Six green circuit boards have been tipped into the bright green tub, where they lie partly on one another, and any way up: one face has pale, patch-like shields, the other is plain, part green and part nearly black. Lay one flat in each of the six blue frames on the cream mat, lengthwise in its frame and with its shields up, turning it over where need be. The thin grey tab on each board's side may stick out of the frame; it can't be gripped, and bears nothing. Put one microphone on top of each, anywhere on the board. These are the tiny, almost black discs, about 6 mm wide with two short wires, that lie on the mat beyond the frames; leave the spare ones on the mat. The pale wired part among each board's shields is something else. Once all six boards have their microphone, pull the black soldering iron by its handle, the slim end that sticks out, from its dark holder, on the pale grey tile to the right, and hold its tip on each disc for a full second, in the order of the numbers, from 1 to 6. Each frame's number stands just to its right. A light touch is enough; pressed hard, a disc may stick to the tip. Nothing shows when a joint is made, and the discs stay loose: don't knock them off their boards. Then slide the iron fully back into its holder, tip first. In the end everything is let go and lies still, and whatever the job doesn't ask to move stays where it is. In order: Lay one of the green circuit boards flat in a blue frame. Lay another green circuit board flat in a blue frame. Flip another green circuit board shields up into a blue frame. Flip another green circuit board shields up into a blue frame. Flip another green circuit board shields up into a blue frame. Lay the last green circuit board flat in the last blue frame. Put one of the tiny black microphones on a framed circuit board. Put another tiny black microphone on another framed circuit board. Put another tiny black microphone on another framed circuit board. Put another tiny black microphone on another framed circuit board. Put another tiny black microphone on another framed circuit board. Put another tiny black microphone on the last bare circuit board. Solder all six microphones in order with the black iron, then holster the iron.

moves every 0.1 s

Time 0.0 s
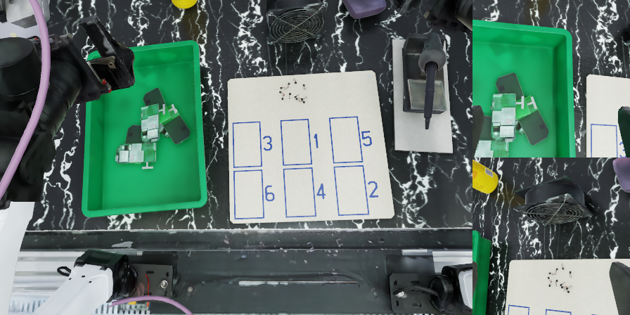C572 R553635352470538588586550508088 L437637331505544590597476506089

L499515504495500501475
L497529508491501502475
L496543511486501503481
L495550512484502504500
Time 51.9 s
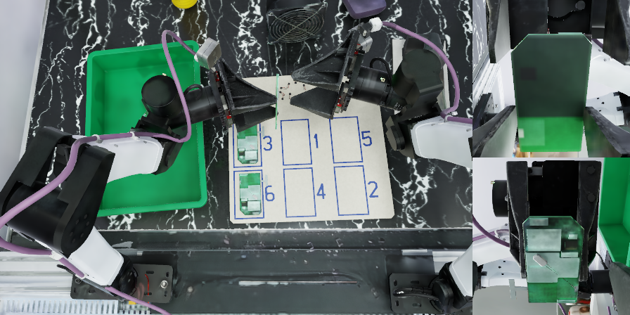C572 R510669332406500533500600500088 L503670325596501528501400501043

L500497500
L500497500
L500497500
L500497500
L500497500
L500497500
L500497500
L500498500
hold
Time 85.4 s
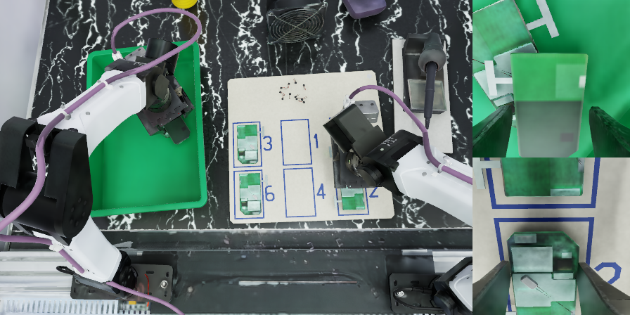C572 R541713302498595532600501502043 L446712336484595528585499553051

R501504498 L499503499
R501504498 L499503499
R501504497 L499503499
R500503498 L499503499
R500502498 L499503499
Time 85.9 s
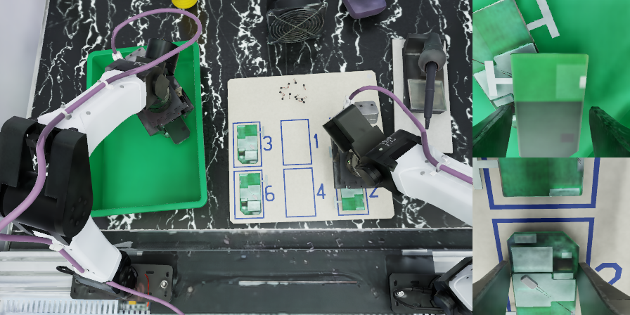C572 R541714301499595531600501501043 L446712336484595528585499553051

R500501498 L499502499
R501500499 L500502499
hold
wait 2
L499502499
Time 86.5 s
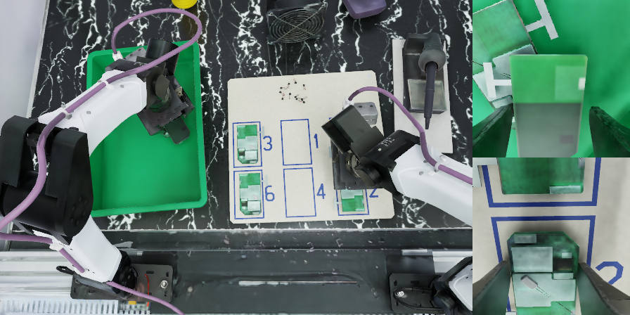C572 R541714301499595530600500501043 L446713336484595528585499553051

L499502498
L499502498
L499501498
hold
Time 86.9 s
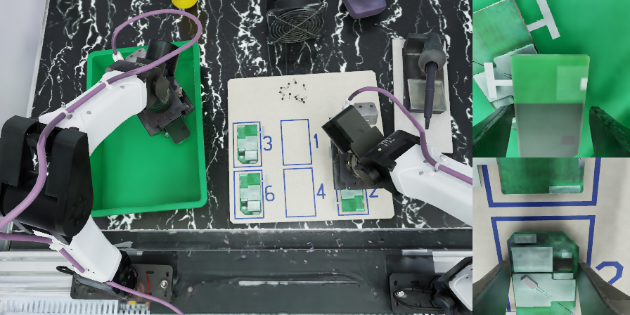C572 R541714301499595530600500501043 L446713336484595528585499553051

hold
R500500501500500499527 L500500499499500500479
R500500501500500499527 L500500499499500500479
R500500501500500500524 L500500499499500500484
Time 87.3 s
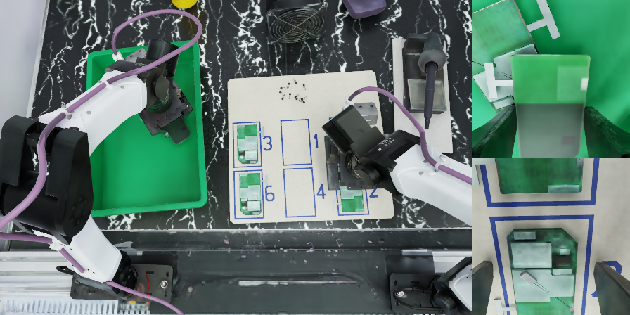C572 R541714301500595530600500501068 L446713336484595528585499553043

L500500500499500500487
L500500499499500500487
L500500500500500500487
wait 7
R496483505507500504517 L501491501502500499490
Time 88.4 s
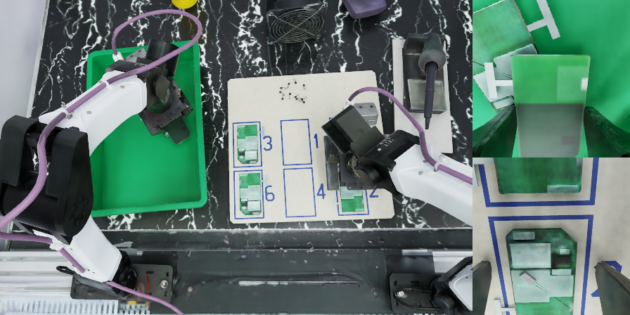C572 R541715301500595530600500501071 L446713336484595528585499553043

R493466509512500509517 L501481503504500499490
R492457510512500515513 L502466505507501495490
R493454508510500520500 L503450508511502491490
R495463502504499523500 L505438510513504483490
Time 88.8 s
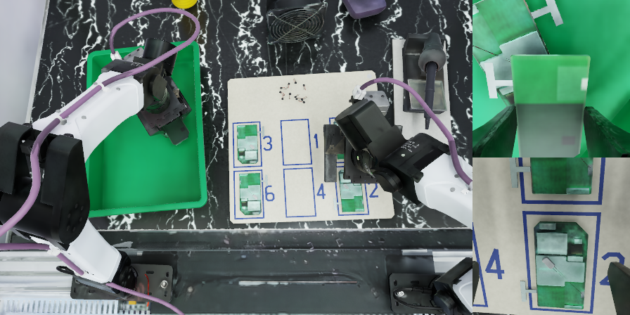C572 R539703305488590542599513501086 L446708335487595529585496552043

R497470497499497524500 L506433512514506477490
R494472494497495525500 L506436510512508473490
R491473491497493526500 L509441507510510472490
R488473492497492526500 L518444503510512471490
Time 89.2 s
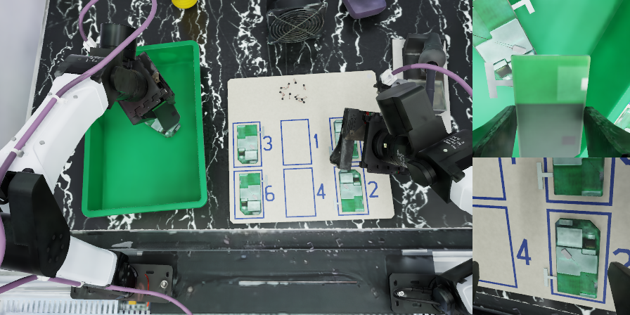C572 R540694307469585542594535498086 L445694337507592537584474548043

R485471494498492527500 L526444500510513470490
R482471497498492528500 L536446498511514469490
R479468501499492529500 L542448496512513469490
R476465506501493530500 L547453495513513468490
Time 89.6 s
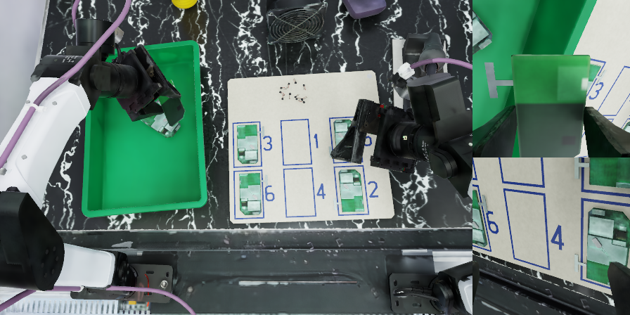C572 R538689306450578538584554498086 L452684336533586539579452539043

R474462511503493531500 L549457495513512468490
R473461515504494532500 L552465493513511467490
R473461517504494532500 L553469493512511467490
R472461518504494532500 L555470493512511467490
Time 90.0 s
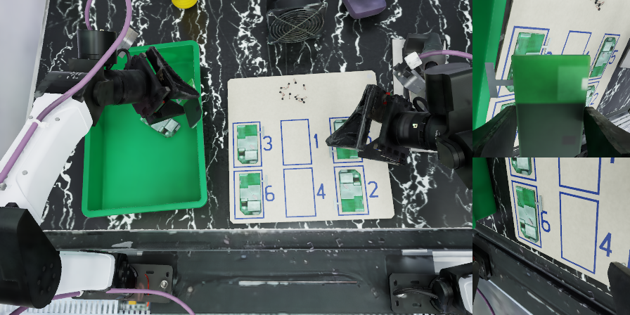C572 R533683310433564537568573498086 L464681333556573540567432530043

R472461517504494532500 L556467495513511466490
R472462516504494532500 L555466495514511466490
R472463514504495532500 L554464494515511465490
R471468511503495532500 L553462494516511465490
